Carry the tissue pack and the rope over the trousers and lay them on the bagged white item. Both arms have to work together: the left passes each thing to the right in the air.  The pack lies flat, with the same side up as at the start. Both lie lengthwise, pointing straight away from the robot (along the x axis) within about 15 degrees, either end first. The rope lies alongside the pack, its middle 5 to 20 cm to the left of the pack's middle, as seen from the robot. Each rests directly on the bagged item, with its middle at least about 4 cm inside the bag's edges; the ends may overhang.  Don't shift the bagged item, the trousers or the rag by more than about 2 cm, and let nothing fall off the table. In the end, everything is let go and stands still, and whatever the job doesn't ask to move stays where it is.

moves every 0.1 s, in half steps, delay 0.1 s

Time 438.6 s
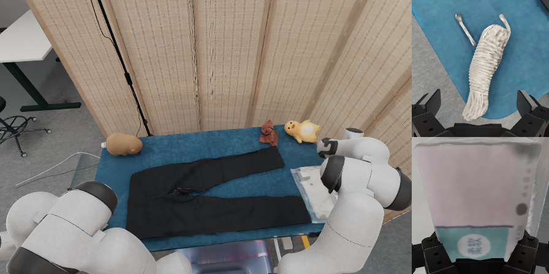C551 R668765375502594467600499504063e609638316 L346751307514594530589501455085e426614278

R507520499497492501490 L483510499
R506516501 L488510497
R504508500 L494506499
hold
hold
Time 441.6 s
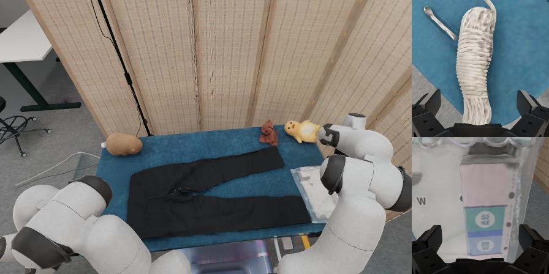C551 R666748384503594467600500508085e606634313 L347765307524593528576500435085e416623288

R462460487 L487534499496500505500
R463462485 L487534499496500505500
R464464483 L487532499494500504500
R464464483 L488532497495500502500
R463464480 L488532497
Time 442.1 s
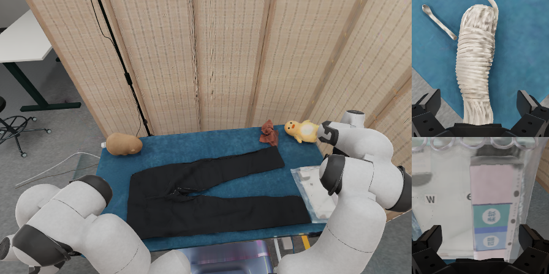C551 R663744385503594467600500508085e605633313 L347767307523593528576501435085e415624289

R467468480 L486528496
R470472479 L486526496495500502500
R474478479 L485524495494500504500
R476480480 L485522495494500504500
R476480480 L486522496
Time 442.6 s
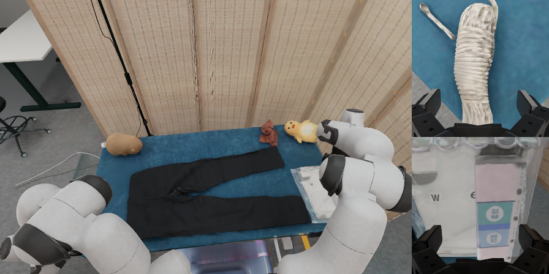C551 R661742385503594467600500508085e604631312 L347768308524593528576500435085e415625289

R476480480 L486522496
R479480484 L488520497
R484484488 L492514498
R492492494 L495508497
hold
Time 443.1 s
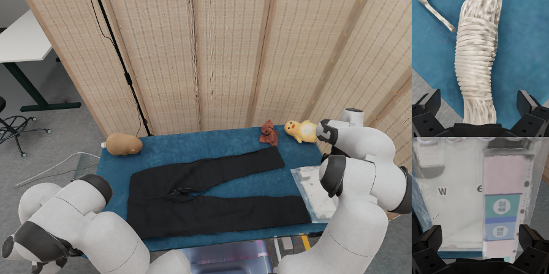C551 R658740382502594466600500507085e603629310 L346771307523594525575500434085e414626291

R504504500 L500496500
R505506503 L500494500
R507506503 L502494501
R506506505 L502494501
R506506505 L504494502
R506506505 L504494502
R504506506 L504494502
R504506506 L504494502
R504506506 L504494502
R504504506 L504494502
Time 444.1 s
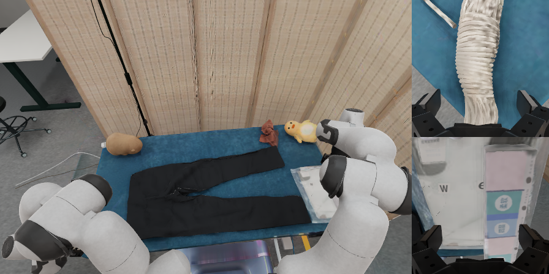C551 R658740381502594465600500507085e602628309 L345771307522594525575499434085e413627291

R503502508 L504494502
R505500509 L504496502
R503498508 L504496500
R502498505 L504498500
L505500498
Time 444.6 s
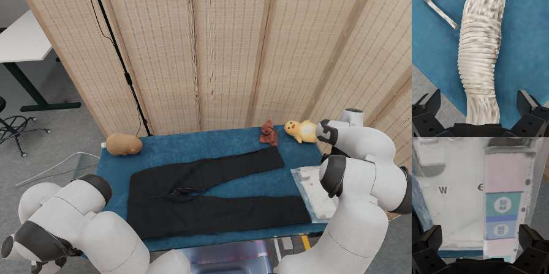C551 R658740382502594466600500507085e602629310 L345771307522594525576500435085e413626291

L505500498
L505500498
L505500498
L505500498
hold
hold
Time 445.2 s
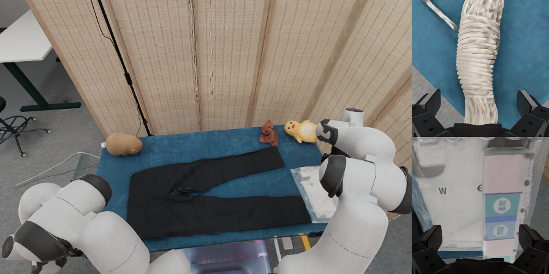C551 R658740382502594466600500507085e602629310 L346771307522594525576500435085e413626291

hold
hold
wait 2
R471498495500508500500 L500500500500502500460
R442494493500518500500 L500502500500502500460
R412492490500526500500 L500500500500502500460
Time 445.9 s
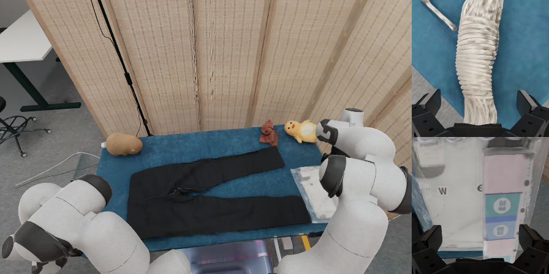C551 R658740383503594466600499506085e602629310 L346771307522594526576500435077e414626291

R389488483501532503500 L500500500500502500460
R374482476502534505500 L498500499500502500460
R370474470501536507500 L498500499500502500460
R373468465503536508500 L499502497500502500464
R376468464503538508500 L499502497500502500466
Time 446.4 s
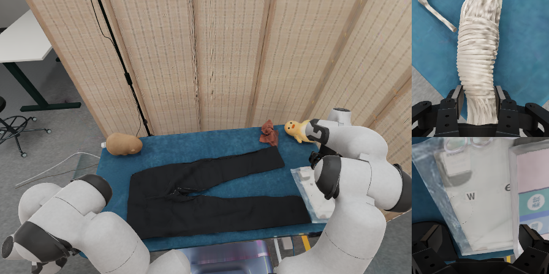C551 R642741383499594465599497489085e598627309 L346770307522594526576500435034e414626290

R388472465503534508500 L506474501500502500466
R399474466503530508500 L512444503500502500466
R407478468502528505500 L520416505
R428482471502522505500 L520420505
R427482472504522506500 L537416511
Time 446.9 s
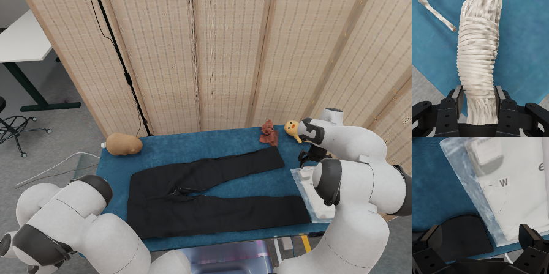C551 R627738381493594466596497472085e593622304 L346765308522594525574500433034e416623288

R424482473504522506500 L553420514501500498490
R417482474504526506500 L566420515
R431484477504520506500 L554438512
R429484478506520507500 L565454517498504499490
R428484480506522507500 L575468519498508499490
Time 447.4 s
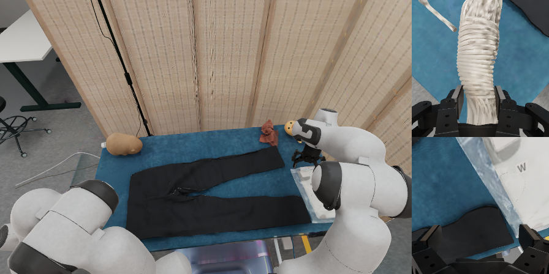C551 R618737380489593466593497462085e591620301 L354752311523594526573501432034e426615279

R422484479506524505500 L586476523498510499490
R432484479505520504500 L568484519497506501490
R429482478505520504500 L569486521498506504490
R427482477506522505500 L573488523498508504490
R421482476506524505500 L581488529498508504490
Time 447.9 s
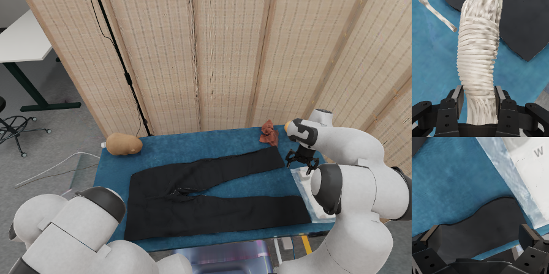C551 R609736379486593467588497453085e589618299 L367749316527593524568499427034e433610272

R433484478506520505500 L566488524498506504490
R431484477505522504500 L569488528498506504490
R430484476505522504500 L571488529498508504490
R422484477505526504500 L580488531500508504490
R433484478506520505500 L563490525500506504490
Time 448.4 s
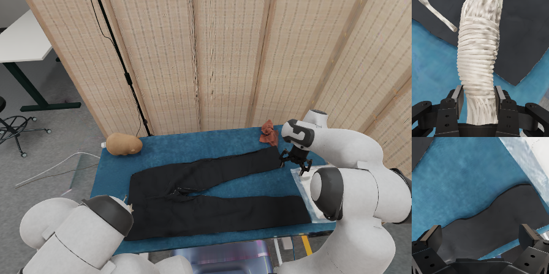C551 R599735378483594469583497444085e587616296 L381748321529593521562499422034e438608266

R431484477506520505500 L567490527500506504490
R430482474506522507500 L571488527500506504490
R426482474504526506500 L579488530500508504490
R437484475505520504500 L563490525500506504490
R436484477505520504500 L567490527500506504490
